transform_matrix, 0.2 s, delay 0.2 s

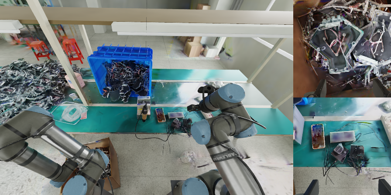R 371 -359 407, 45 0 -89, 2 -100 1, 88. L 232 520 -185, -1 0 -100, 1 -100 0, 72. Camera -78 -48 967, 70 0 -71, 1 -100 1
right matrix: 0.892 0.018 0.452 0.371 0.018 -1.000 0.003 -0.359 0.452 0.006 -0.892 0.407; gripper: 0.088
left matrix: 1.000 0.013 -0.007 0.232 0.013 -1.000 -0.002 0.520 -0.007 0.002 -1.000 -0.185; gripper: 0.072

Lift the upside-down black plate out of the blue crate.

left matrix: 0.945 -0.326 -0.003 0.261 -0.326 -0.945 0.007 0.492 -0.005 -0.006 -1.000 -0.075
